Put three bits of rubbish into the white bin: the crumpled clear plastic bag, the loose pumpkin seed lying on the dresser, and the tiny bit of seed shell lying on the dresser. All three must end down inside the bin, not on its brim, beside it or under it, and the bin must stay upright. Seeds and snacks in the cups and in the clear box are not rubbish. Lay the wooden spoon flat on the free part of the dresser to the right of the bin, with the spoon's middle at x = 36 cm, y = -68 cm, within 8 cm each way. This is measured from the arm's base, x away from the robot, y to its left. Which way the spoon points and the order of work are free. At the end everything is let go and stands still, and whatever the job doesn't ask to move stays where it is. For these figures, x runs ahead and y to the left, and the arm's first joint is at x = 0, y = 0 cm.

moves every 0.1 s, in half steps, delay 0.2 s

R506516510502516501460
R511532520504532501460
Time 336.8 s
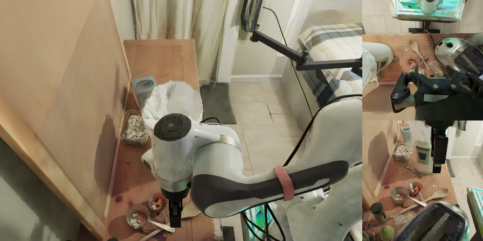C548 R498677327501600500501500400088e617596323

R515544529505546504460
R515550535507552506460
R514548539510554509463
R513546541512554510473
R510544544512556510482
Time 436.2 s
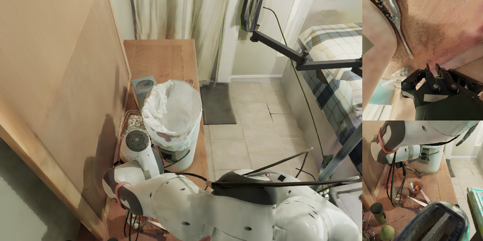C548 R446727400475589538423505437026e530623295

R499498496
R501498496
R503498497
R503498497
R503498497
R503498497
R503498497
R503498497
R503498497
R503498497
R503498497
R503500497
R505500497
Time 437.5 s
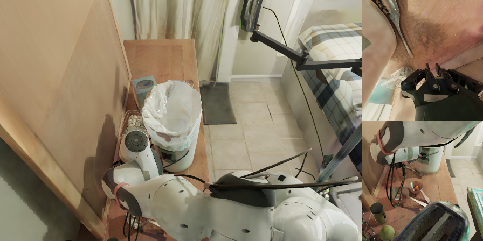C548 R445727400475589538423505437026e530623294

R504502499
R504502499
hold
hold
hold
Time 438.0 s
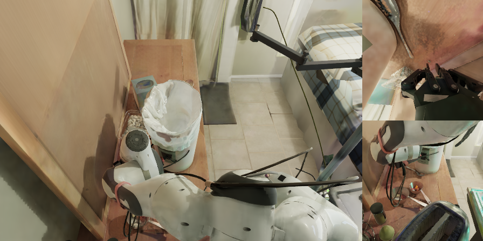C548 R446727400475589538422504437026e530623295

hold
R496510507
R492520514
R489526518
R486526521
R481522522
R479520523
R478520521503498503500
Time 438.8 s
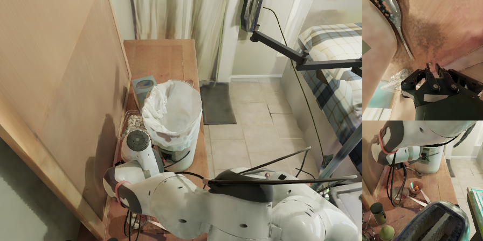C548 R447730401475590536423504437026e529623296

R478518521
R479520521505500504500
R483522522506500502500
R484518520506500502500
R486514521506500502500
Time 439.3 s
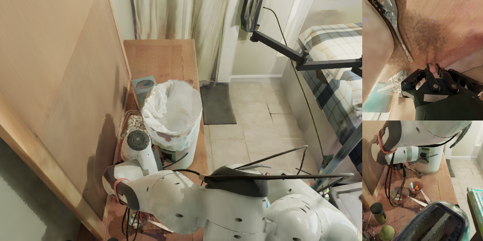C548 R445732401474590535423503436026e527624299

R486510519506500502500
R486510519506500500500
R488508520506500500500
R488508520506500500500
R491508518506500500500
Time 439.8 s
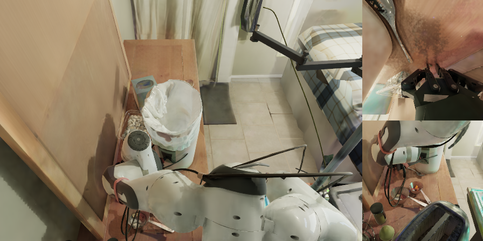C548 R445733401474590535423502436026e526625299

R494508515506500500500
R497506510
R499504504
R502504501
R502504499
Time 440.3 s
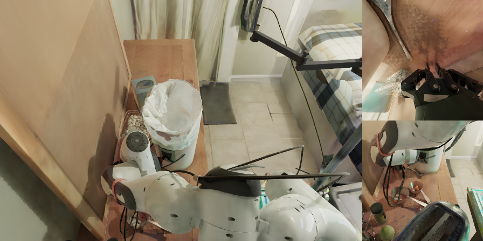C548 R443734404473589538423504436026e525626300

R505504497
R505504497
R505500495
R507496496
R510496494
R510498494
R510502494
R510504494
R510504494
R510504494
R510504494
R510504494
R510504494
R510504494
R510504494
R510504494
R510494494
R510484494
R510484493
R513484491
R510488493
R508490494
R508494494
R508498494
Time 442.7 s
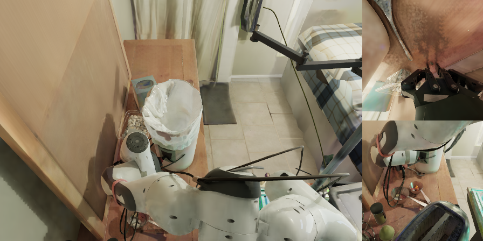C548 R443734404473589538423504436026e525627299

R508500494
R508502494
R508502494
R508502494
R508502494
R508502494
R508502494
R508502494
R508502494
R508502494
R508502494498500499475
R508502494498500499475
R508502494498500499478
R507502496498502499488
R505502495498502499492
R505502495498502499492
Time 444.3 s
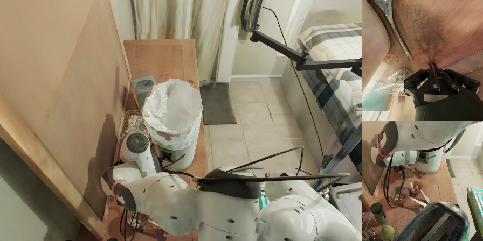C548 R443734404473588538423504436009e525627299

R505502495498502499492
R505502495
R505502495
R505502495
R505502495
R505502495
R505502495
R505502495
R505502495
R505502495
R505502495
R505502495
R505502495
R505496495
R505492495
R505486491
R504480487
R504476478
R502472471
R501472469
R497474474
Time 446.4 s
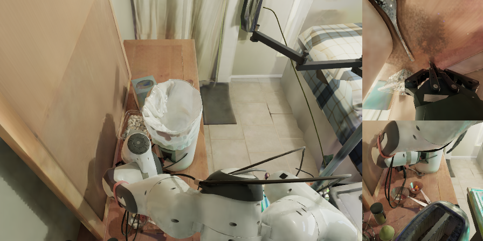C548 R446733403474588539423506436000e526626297

R492470477
R500500500500500500500
R500500500
R497498503
R491492502
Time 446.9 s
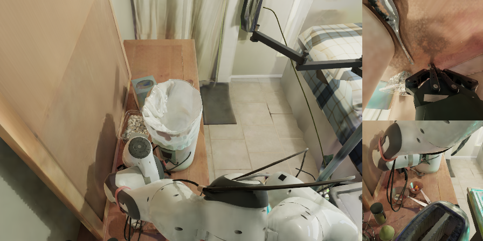C548 R448734400475589539424507436000e528626294

R491492502
R491478502
R491464502
R491450502
R487436501
R485446500496504501500
R487460501491510502500
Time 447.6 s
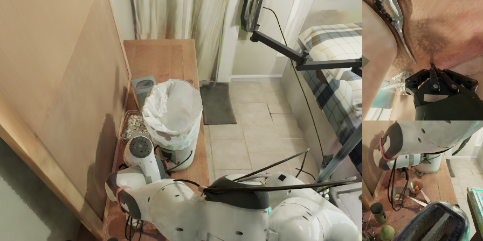C548 R448731401475588540424508436000e528626294

R487474501489514501500
R485482500489518501500
R481480501493514502500
R479478502496510501500
R476476504499506502500
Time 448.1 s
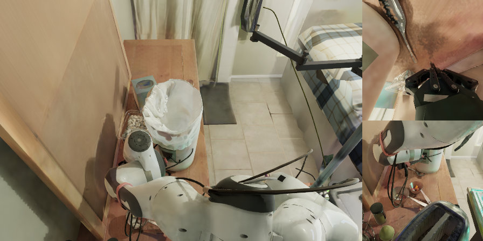C548 R450730400478590537420505440000e529625293

R476476506
R476476506
R476476506
R478478504
R482484503
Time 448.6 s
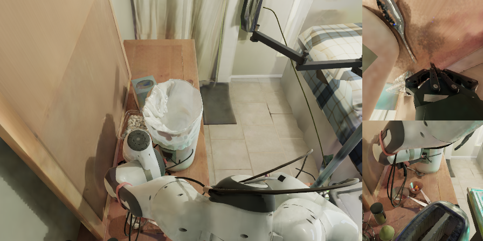C548 R449729400478591536419504441000e529625293

R491492504
hold
R501504502
R503504503
R502504501
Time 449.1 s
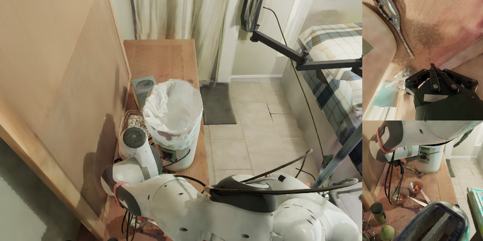C548 R447726401478590537418503442000e529625293

hold
hold
hold
hold
R499508502498500501524
R498516506498500501524
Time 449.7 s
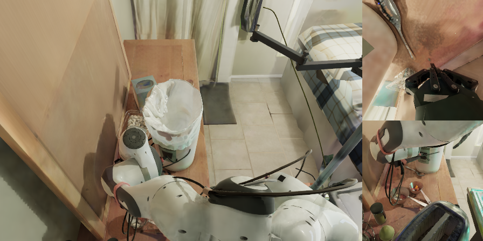C548 R447727401478590537418504442000e529626293

R498516508498500501520
R497520510498500501511
R495520511
R493520510
R491518510
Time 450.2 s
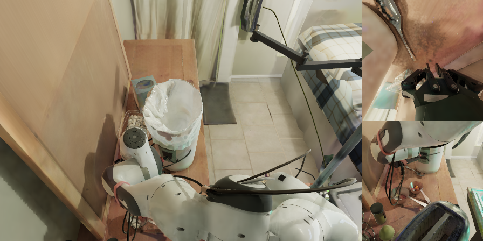C548 R448729402479591536418504443025e528626294

R491518510
R490516507
R490516507
R491512508
R491508508503498505500
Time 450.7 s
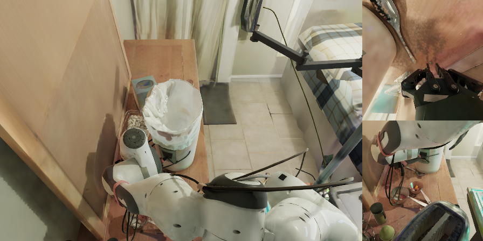C548 R447732402480591535418504443025e526627296

R491504508503496505500
R492502506503496505500
R492502506503496505500
R492500506503496505500
R494500507
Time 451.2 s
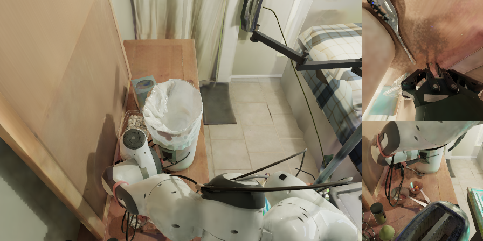C548 R447733402480591535418504443025e526628296

R496500505
hold
hold
hold
hold
